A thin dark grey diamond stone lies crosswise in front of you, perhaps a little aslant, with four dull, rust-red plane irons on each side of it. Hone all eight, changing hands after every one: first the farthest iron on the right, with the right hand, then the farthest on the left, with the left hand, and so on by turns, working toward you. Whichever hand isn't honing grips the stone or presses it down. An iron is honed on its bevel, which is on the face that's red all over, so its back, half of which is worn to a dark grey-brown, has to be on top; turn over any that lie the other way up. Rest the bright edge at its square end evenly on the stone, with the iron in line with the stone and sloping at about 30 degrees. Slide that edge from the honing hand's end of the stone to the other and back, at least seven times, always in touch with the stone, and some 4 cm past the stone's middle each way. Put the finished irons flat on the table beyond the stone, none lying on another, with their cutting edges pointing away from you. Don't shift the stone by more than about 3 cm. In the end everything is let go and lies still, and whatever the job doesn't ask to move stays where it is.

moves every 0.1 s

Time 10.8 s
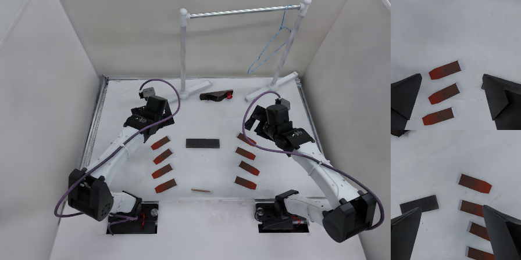C560 R557695372493566574591535477088 L452695381487568572596490526088

R500505502502494499468
R500509503505488497468
R499518506508481496476
R499519509512476495500
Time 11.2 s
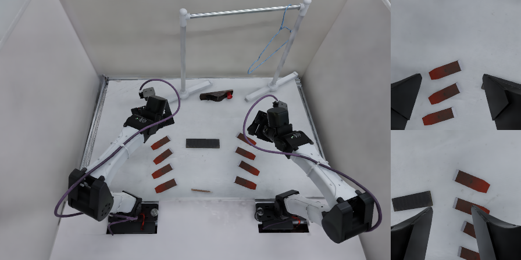C560 R557702371488568573593533485056 L452695381487568572596490526088

R496516514515472495500
R493512517518470495500
R491511518519468495500
R491512518519468495500
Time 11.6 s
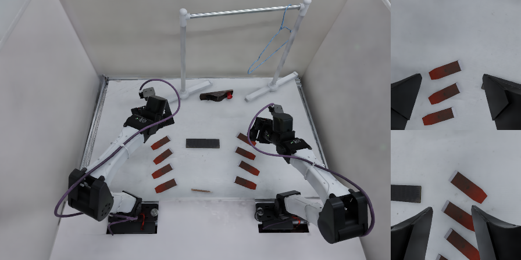C560 R558711373474563573595529509056 L452695381487568572596490526088

R491515518519467495500
R491515517519467495500
R491515516519467495500
R491513515520467495500
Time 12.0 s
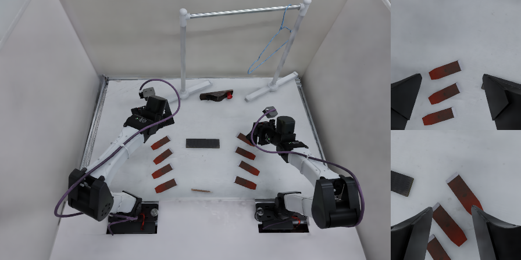C560 R558720376457558569590523536056 L452695381487568572596490526088

R491514514520467495500
R491515513520466495500
R492516511520466495500
R492515510520468496500
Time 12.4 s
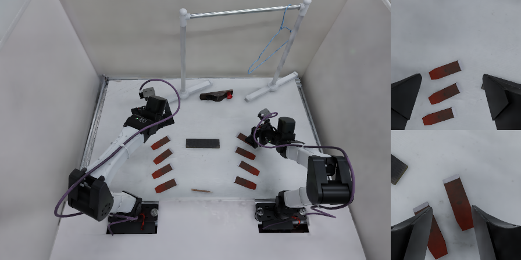C560 R558729378441554561578516561056 L452695381487568572596490526088

R492506508518474497500
R492502508516479498500
R493498508515483498500
R495499509513485499500
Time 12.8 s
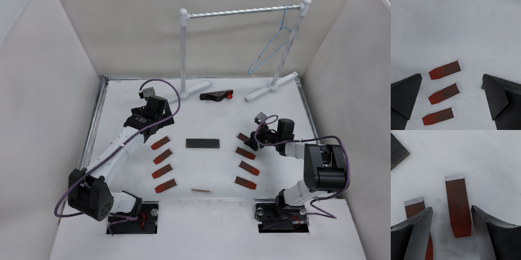C560 R557733378433551554567509574056 L452695381487568572596490526088

R497500509511487499500
R497498509510489500500
R497497509509492500500
R497498508508494501500
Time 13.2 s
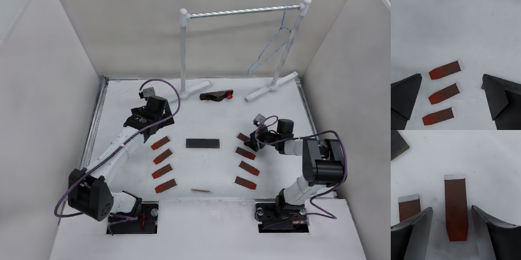C560 R557736379430549551560504580056 L452695381487568572596490526088

R498500507506496501500
R498498507506497502500
R498496505505497502500
R498494504505497502500
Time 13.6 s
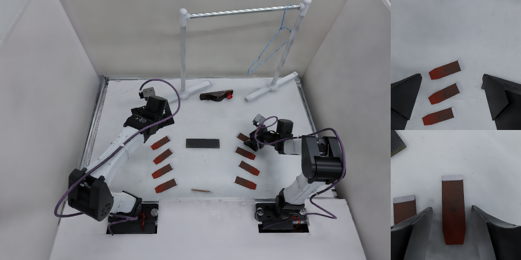C560 R557737380429548551559502580056 L452695381487568572596490526088

R498495503504497502500
R498495502503497502500
R498496502503497501500
R498496501502498501500
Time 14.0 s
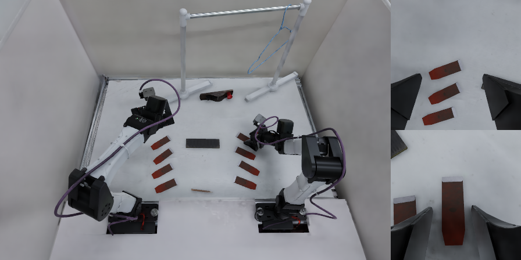C560 R557737380428547551558501581056 L452695381487568572596490526088

R498497502
R499498502
R499498502
hold
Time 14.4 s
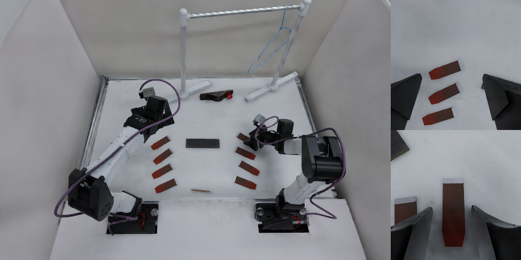C560 R557736381427546551557501582056 L452695381487568572596490526088

hold
hold
hold
hold
hold
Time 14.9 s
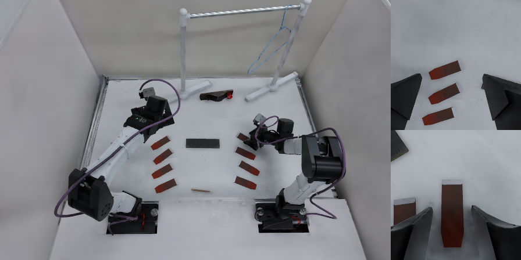C560 R557736381427546551557500582056 L452695381487568572596490526088

R503506498 L503501499499502496460
R505512496500500500500 L505501498497505493460
R505514496 L510502496495507489466
R503515495 L512502495495509486493
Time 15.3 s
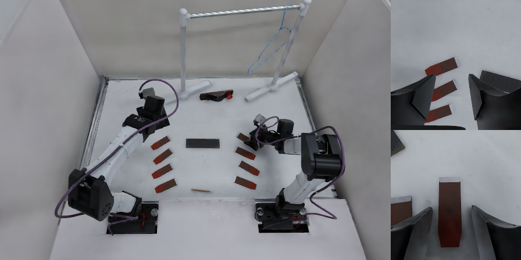C560 R558738382427546551558500582056 L453697380494571570596485524046

R501513494 L516501494494511485500
R500512493 L519500494495512484500
R500511493 L520499493495512483500
R500513492 L521499493495513483500
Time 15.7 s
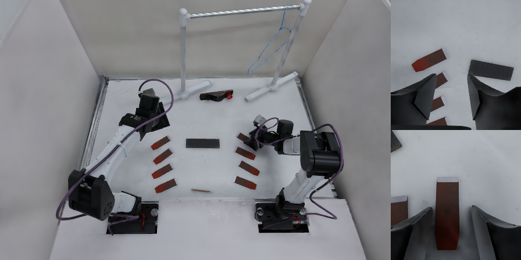C560 R557739383427544552557498582056 L457698379510575565595473517044

R500513491497500500493 L520499493495513483500
R501514490496500500493 L521500493494513483500
R502514489495501499491 L521501493494513483500
R503513490495502498500 L522502493494513483500
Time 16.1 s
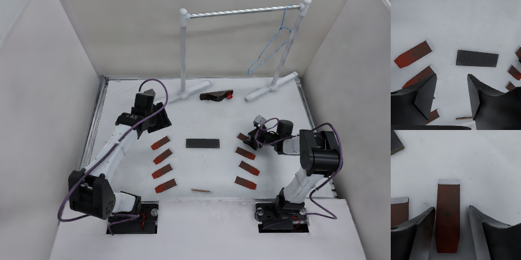C560 R557739383425542551555498583048 L461698378527576559590459511044

R504514490495502498460 L522502493494514483500
R504514490495502498460 L522502493494514483500
R504513491496502498463 L522501494495514482500
R504513491495502498467 L522500495495514482500
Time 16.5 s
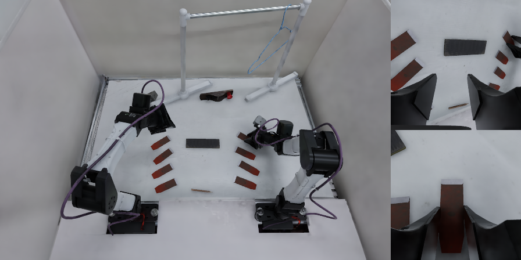C560 R556739382425541551555497584034 L466700375544575550584447507044

R504498491495502498467 L521499495496513482500
R504483491494502498467 L521497497497513483500
R504475492495502498490 L518496498499511485500
R497468494496502499490 L518496498499511485500
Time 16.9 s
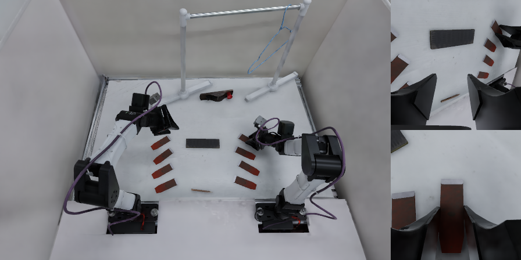C560 R558738379427547550557501582034 L470702374557571541577436504044

R488462499 L519496497498511484500
R475457502504495504490 L519497497498512483500
R463453502506491507490 L518497497498512483500
R460455502507489509490 L516496498499510485500
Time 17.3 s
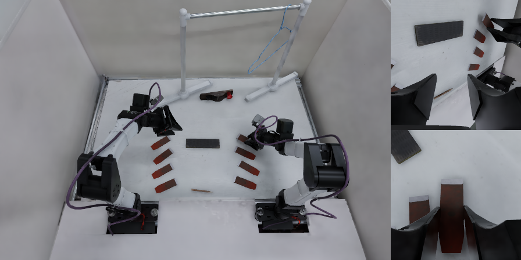C560 R554733377426548548555502583034 L474703373569565532568427502044

R456455501507486511490 L515495498499510485500
R453454500508484513490 L515494497499510485500
R453453500508483514490 L514495497499510485500
R450452499509482515490 L514496497498510485500
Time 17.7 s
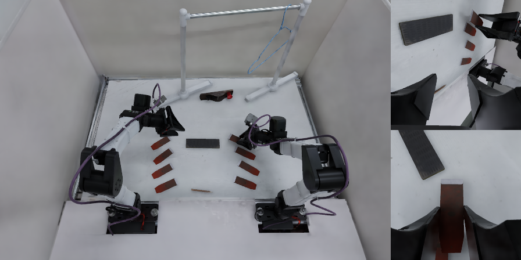C560 R543728374419544539545505589034 L478703373577559525560420501044

R448451499510481516490 L514495497498510485500
R450452500511482516490 L513494497499509485500
R448454499511481516490 L513494497498509485500
R448455497510480516490 L514493497498510484500
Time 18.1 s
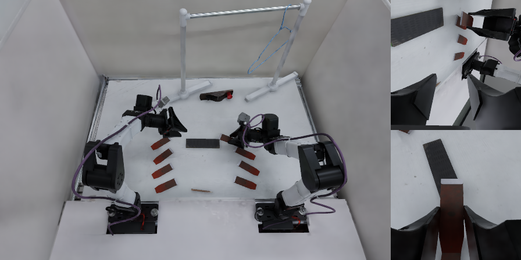C560 R531723372411535528532505595034 L481704372584551518552415500044

R450457497510481516490 L513494497498509485500
R452456497510481516490 L513494497498508486500
R456458497510483515490 L512492497499507487500
R460459497510484514490 L511491497499507488500
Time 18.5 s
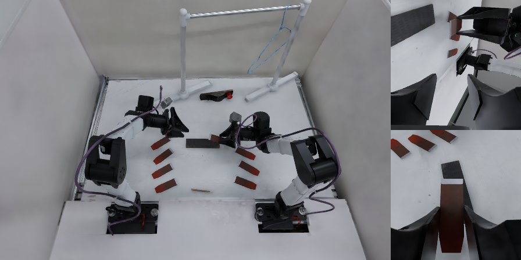C560 R520719370405527517519505598034 L483705372589544513544410500044

R465461497509486513490 L510493497498506490500
R470463498509487512490 L509494497498505491500
R474465498508488511490 L508493497499504492500
R477467498508489510490 L508493496500504493500
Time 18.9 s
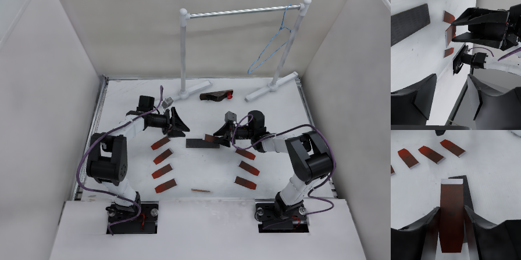C560 R513717370403521510511504599034 L484705373591540511541409500044

R479468498508489509490 L508494495500504494500
R480469497507489509490 L508495495500504495500
R480469498507489509490 L507495495499504495500
R480470497507489509490 L507496496499504496500
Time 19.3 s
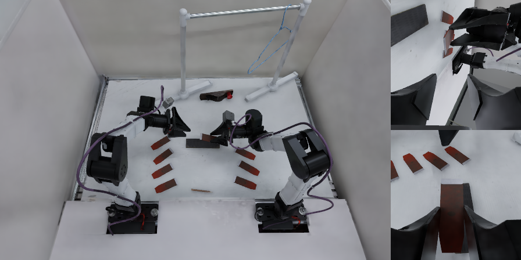C560 R510715370402518506506503600034 L485705372591539511540408499044

R483472496507490508490 L506496496499503496500
R486473497507492508490 L506496496499503496500
R489473497506493507490 L506495496500503496500
R490474498506494506490 L505495496500503496500
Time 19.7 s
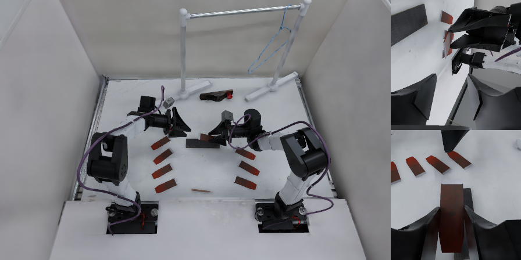C560 R509714369401515503504502600034 L486705372592539510539408499044

R491476497505494506490 L504496496499503496500
R491476498505494505490 L503497496499502497500
R492478498505495505490 L501498498
R494483499504496503490
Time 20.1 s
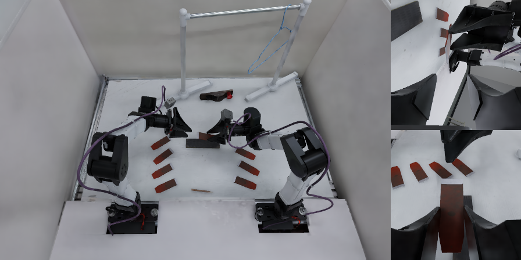C560 R506710369401512499499499600034 L487704371593536508536407499044

R498490499503498502490
R500494499
R500496500
R501497501
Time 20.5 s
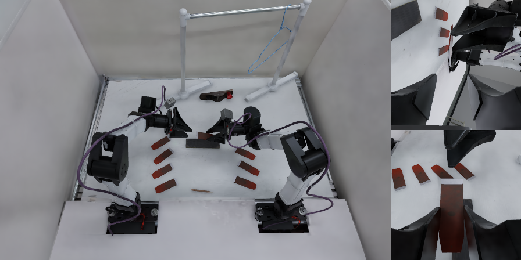C560 R506709369401511498497498600034 L487704371593536508536407499044

R501497501
hold
hold
R500502501
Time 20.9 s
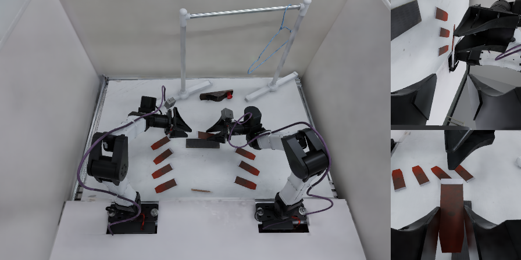C560 R506708369401510498497496600034 L487704371593536508536407499044

R500503501
R500503501
R500503501
R500503501
R500503501
R500503501 L512508504501498502500
R500503500 L525516508501497504500
